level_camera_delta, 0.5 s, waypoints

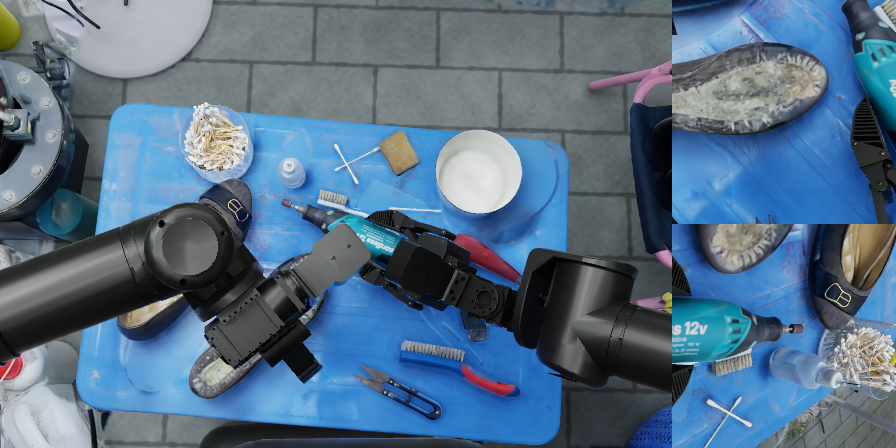R 43 1054 165, -63 65 42, 42 -18 89, 45. L -71 982 47, 0 100 0, 64 0 -77, 94. Camera 1089, 0 98 17, 100 0 0

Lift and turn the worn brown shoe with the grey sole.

R539461482497491494455 L500500500500500500500
